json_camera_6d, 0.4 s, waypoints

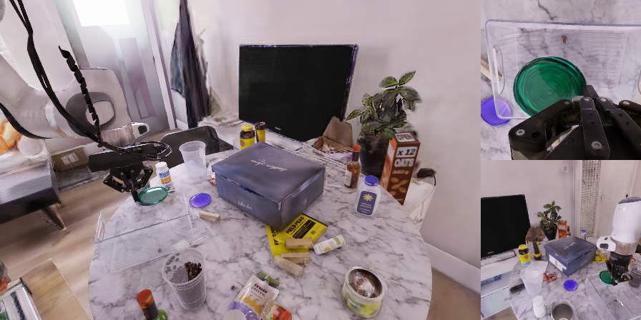R -299 105 684, 7 89 46, -92 23 -31, 3. Camera 575, -7 -88 -47
{"arm": {"position": [-0.299, 0.105, 0.684], "rotation": [0.379, 0.401, -0.834, -0.923, 0.233, -0.307], "gripper": 0.003}}

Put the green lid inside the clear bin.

{"arm": {"position": [-0.305, 0.114, 0.676], "rotation": [0.370, 0.412, -0.833, -0.926, 0.235, -0.295], "gripper": 0.000}}
